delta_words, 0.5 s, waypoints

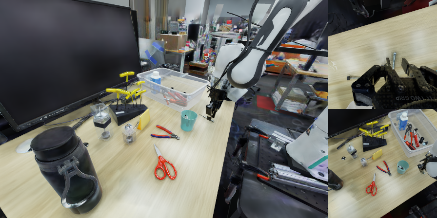R 270 395 554, 2 100 -2, -72 0 -70, 35. Camera 420, 3 54 84, 100 -6 0

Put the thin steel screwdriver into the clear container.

R left 6 down 14 away 5 tipaway 1 ccw 1 tipleft 1 open 1
